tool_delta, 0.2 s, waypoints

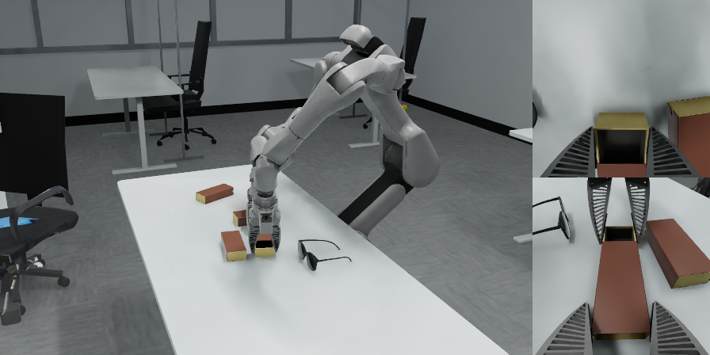R -15 837 1756, 3 71 -71, -100 0 -5, 82. L -7 836 1597, -2 96 29, -100 0 -5, 70. Camera 861, 0 34 94, 100 0 0

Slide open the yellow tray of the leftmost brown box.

R500499499500500500473 L540500487500500500485
